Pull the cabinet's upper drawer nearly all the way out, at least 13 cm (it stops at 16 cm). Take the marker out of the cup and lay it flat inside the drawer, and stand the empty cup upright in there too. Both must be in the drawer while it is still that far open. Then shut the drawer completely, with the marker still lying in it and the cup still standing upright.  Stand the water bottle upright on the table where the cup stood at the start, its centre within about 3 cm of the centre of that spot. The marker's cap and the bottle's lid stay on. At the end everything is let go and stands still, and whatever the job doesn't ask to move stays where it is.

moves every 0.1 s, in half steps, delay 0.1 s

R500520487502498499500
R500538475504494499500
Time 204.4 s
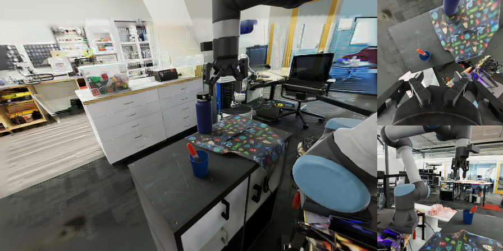C527 R526539371501600496594501533085

R501578445508488498490
R502614422511484496490
R504642402515480495483
R503662387517478494483
R505672380519476494483
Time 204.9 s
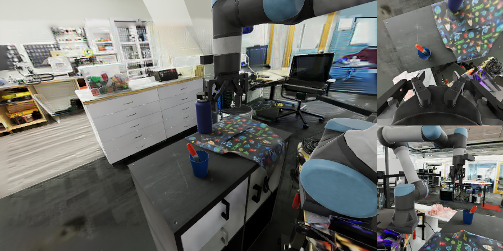C527 R525551363502600501592498539076

R506678376520476496485
R508680375520476496483
R507682374520476496485
R510682375519476494483
R510682375519474494486
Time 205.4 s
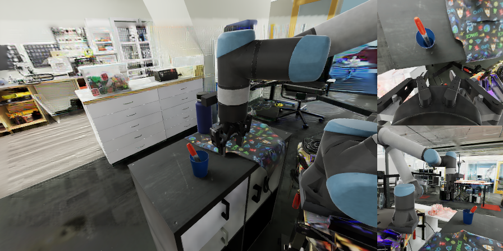C527 R525577345503599511586492550057

R511664387517478494487
R511646399515480495489
R512614420513484496493
R512586439510488497494
R510558461507492496500
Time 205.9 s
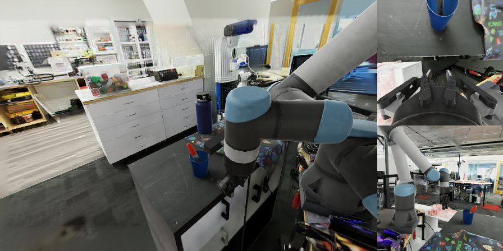C527 R525600329503598520580485558042

R509536476503496497500
R508522487
R508512493
R507508496
R508506498
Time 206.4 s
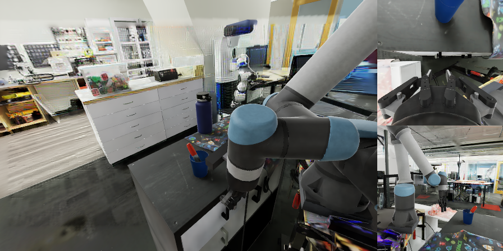C527 R525605326504597522579483560040

R508504498
R506504500
hold
hold
hold
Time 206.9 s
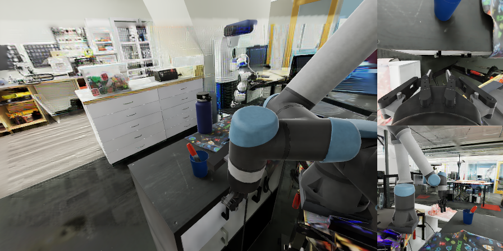C527 R526606325504597522578483560040

hold
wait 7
R494514508500500500488
R490530520500498500488
R481562540500498500488
R476590556
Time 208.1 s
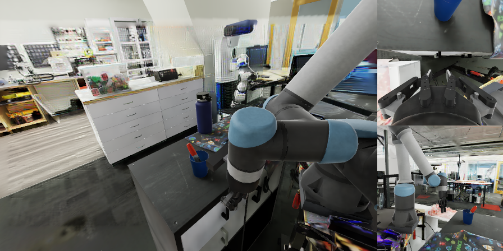C527 R526606326504597523578483560040

R478600560
R479604559
R486592549
R492580540
R495562529
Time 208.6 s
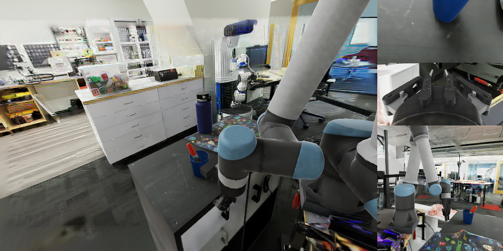C527 R522619334504597523578483560029

R499548521
R500532513500500500494
R502520506500500500494
R503510501500500500494
R504506499
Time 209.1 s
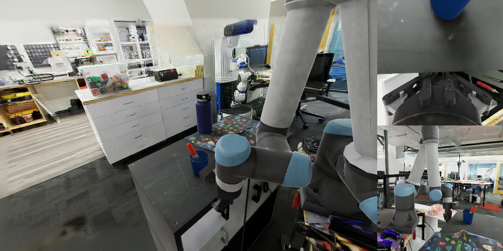C527 R521627338504597523578483560029

R504502499499500498493
R504500499499500498495
R504500499499500498495
R504500499499500498495
hold
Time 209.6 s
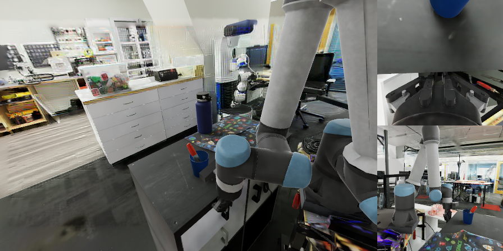C527 R521627338504597523578483560018

hold
hold
hold
R498498501501500502495
R498498501501500502495
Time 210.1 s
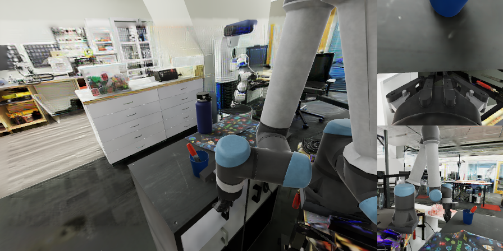C527 R521627338505597523578482560017

R498498501501500502495
hold
R501498497
R503498497
R507498489
R513500483
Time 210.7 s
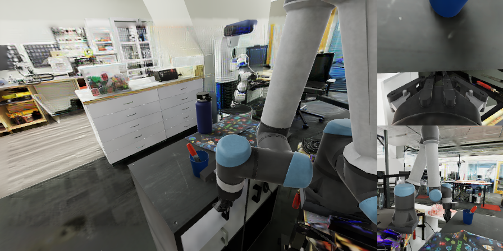C527 R521627338504597523578483560015

R520500472
R527500462
R538500450
R545500439
R553500430
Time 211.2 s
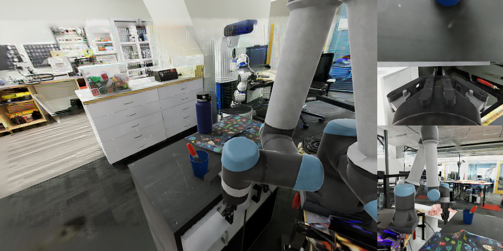C527 R525627334504597523578483560015

R559500422
R562500419
R565500416
R563500416
R562500419
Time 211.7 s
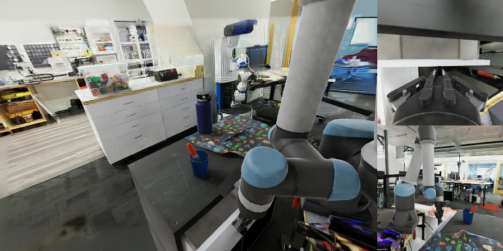C527 R533627322504597523578483560015

R556500427
R552502433
R543502444
R535502453
R526502464
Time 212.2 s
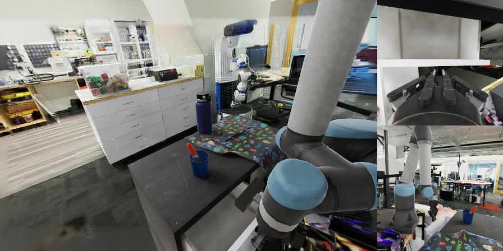C527 R541627312504597523578483560015

R518502473
R513502483
R509502489
R506502492497500499517
R504502492497500499517
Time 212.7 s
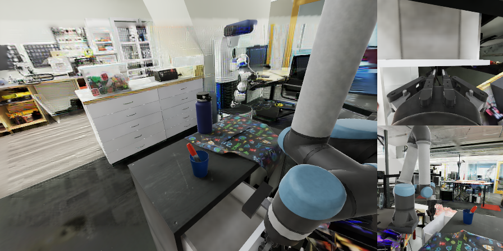C527 R544627309503597523578483560015

R504502494497500499517
R503502495499500498517
R503500497499500498508
hold
hold
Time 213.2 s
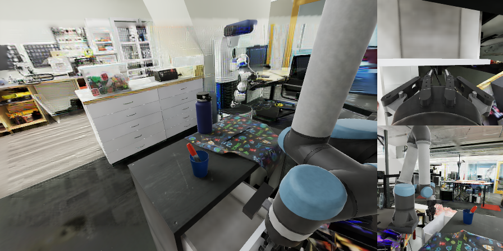C527 R544627308504597523578483560032

hold
hold
hold
R495478497
R492454494
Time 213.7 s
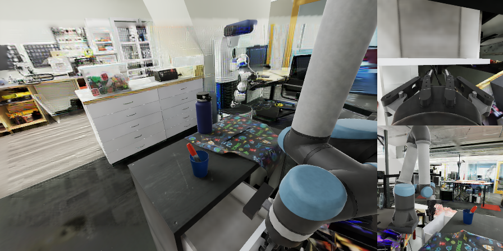C527 R545627308504597523578482560032

R482412502501500504500
R470378510502498506500
R449362544506492513500
R432356575508488518500
R415366612513484525507
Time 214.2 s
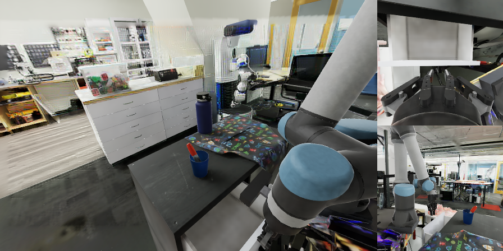C527 R540614309502597523578484561032

R401378640516480530507
R394388657518478534510
R389394669518478536510
R387396674518478536508
R387398676520478536506
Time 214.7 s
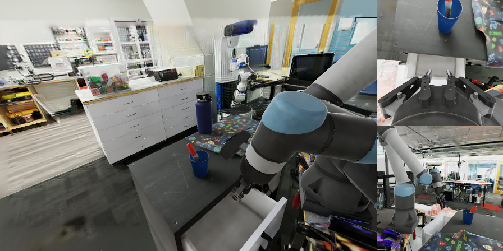C527 R525596329484594529573492568040

R387400676520478536507
R387400676521478537506
R400410657517480532505
R413422638516482529500
R434440606513486521500
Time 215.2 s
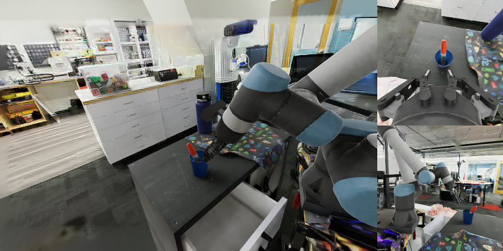C527 R508581354463586534566499575048

R452456579509490516500
R469472552508494510500
R483486531504496505500
R491494518
R495498510
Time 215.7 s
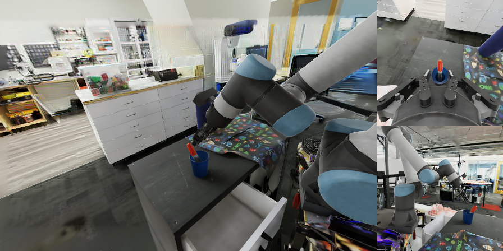C527 R501575365454581536562500578049

R498500507
R499500504
hold
hold
hold
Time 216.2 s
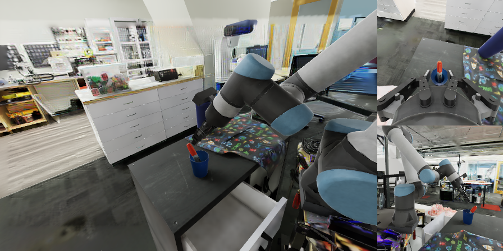C527 R501574366454581536562500579049

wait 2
R492518507
R483534514501502502500
R473552521
R467568528500504500500
R465572528
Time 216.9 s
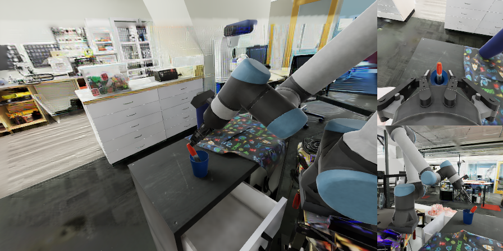C527 R499578368454581537562500578049

R464570526
R471558522
R476546516
R485530511
R491518505
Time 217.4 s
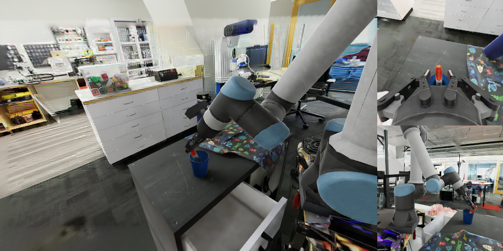C527 R494587372455581537563500578049

R494510502500500500460
R496504501500500500460
R497502499500500500460
hold
R499500498500500500463
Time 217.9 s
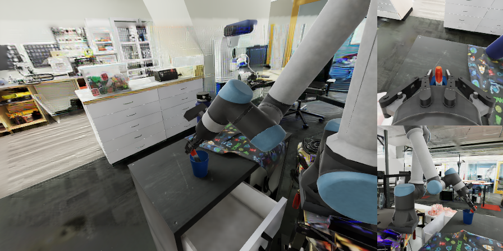C527 R493589373455581537563500578031

R499500498500500500476
R498482501500500500481
R497462503500500500481
R494428506500500500481
R492400509
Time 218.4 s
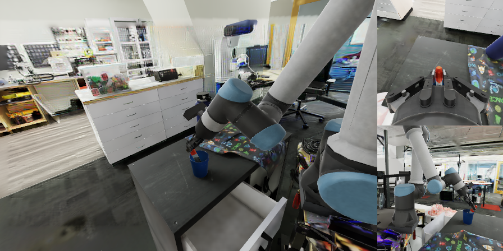C527 R493587373455581537563500578019

R490378509
R489364510
R490374509
R492386509
R494410506
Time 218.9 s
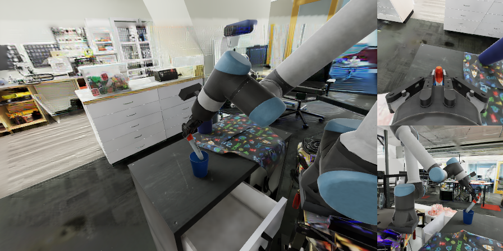C527 R491570374455581537563500578019

R496432506
R499456503
R501472502
R501484502
R501490502
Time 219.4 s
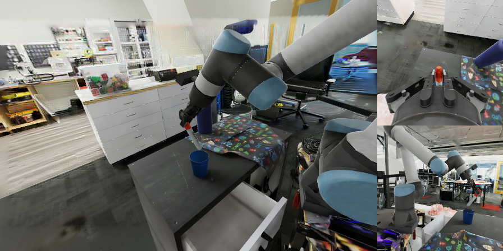C527 R490561375455581537563500578019

R501494502
R501496502
hold
hold
hold
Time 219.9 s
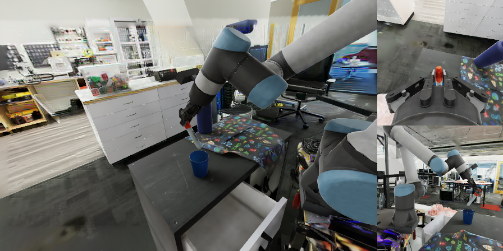C527 R490560375455581537563500578019

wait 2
R511506484499488498490
R523514467499474498490
R547526436500448494490
R565538409501426491490
R583548388500410487490
R592554375502398487490
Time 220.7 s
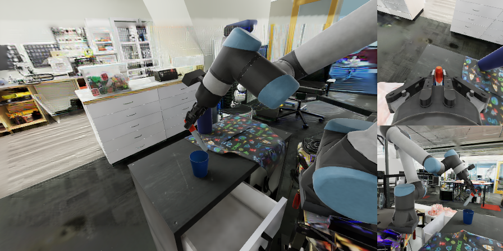C527 R494561370451582531552499586019

R597558367501392485490
R600560362502390487490
R600562362500388487490
R600562362500388487490
R597566367499390485490
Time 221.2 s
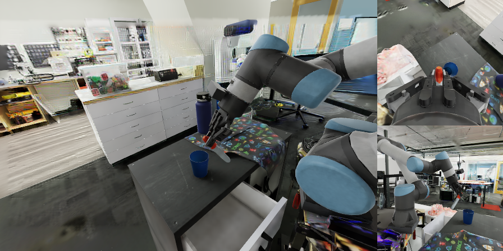C527 R509570350449586501493495600019

R595570372499390485490
R590578382501392485490
R586584390503392482490
R578598403503394482490
R571608416504396480490
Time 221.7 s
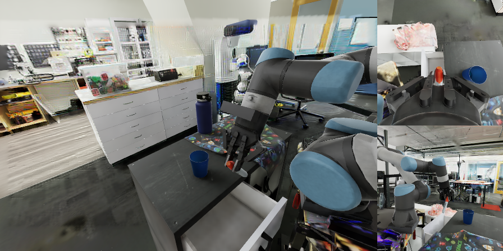C527 R523580332464590476440497580019

R558626433506398479490
R548640448508400479490
R536656467513406477490
R526670483518408477490
R518674496523418480490
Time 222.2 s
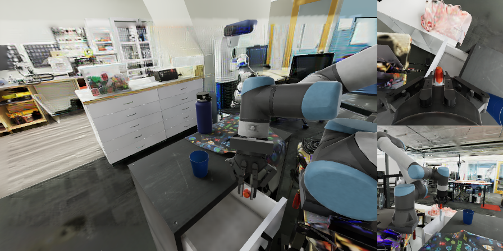C527 R530596323486593467410502543019

R511674507528424482490
R507668515532434488490
R502660520537440490490
R500650525539450496490
R497640530542456499490
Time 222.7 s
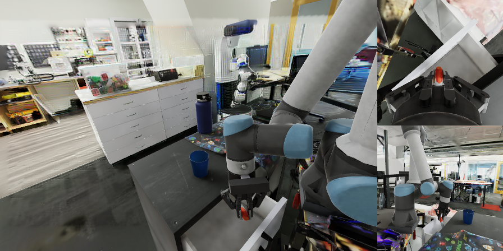C527 R531624325507598482400507502019

R494632533543462503490
R493624536546466504490
R492614534542470505490
R492604532540474506490
R494582525532480506490
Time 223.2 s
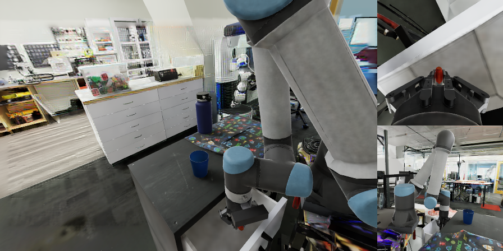C527 R529642330507600503401508485019

R496562520525484505490
R499540511516490503490
R502524506511494501490
R503514501506496500521
R504508499504498499521
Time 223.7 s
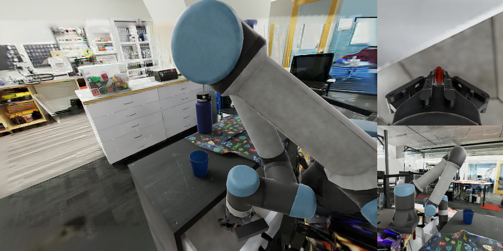C527 R528652333504598517403508478019

R504504499502498499521
R504502499500500500521
R504502499500500500516
hold
hold
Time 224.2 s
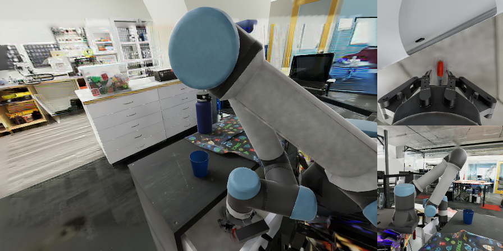C527 R528653334503598519403508477040

hold
hold
hold
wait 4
R500476500
R501454497
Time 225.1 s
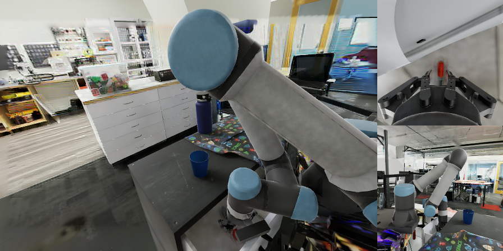C527 R529653333504598519403508477040

R503406495498498501500
R506364492496496501500
R507328489496494501500
R510304486494494500500
R512292486494494500500
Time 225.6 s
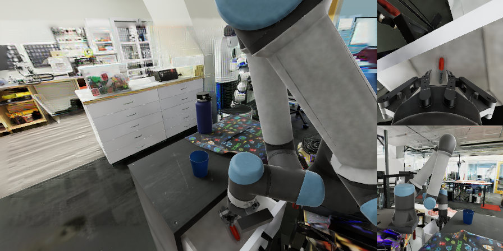C527 R529638333503598518403508475040

R513284487494494500500
R503284501494492500505
R490282516492490502505
R461298548490488503515
R439314577489486504515
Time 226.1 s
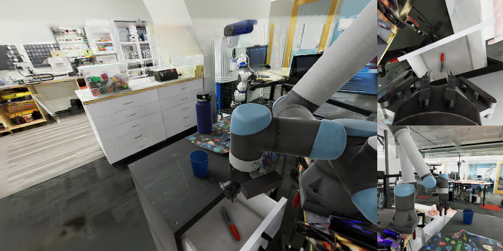C527 R529609332503599514404507472040

R412352609486484502523
R392384632484484503522
R378416647484482503525
R372440656484482503523
R386460640486484502519
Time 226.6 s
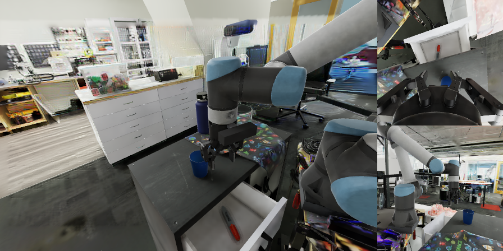C527 R518586346502600507407504465064

R401472623488488502517
R427482591490490501510
R446488566494494502507
R466492543
R479494526
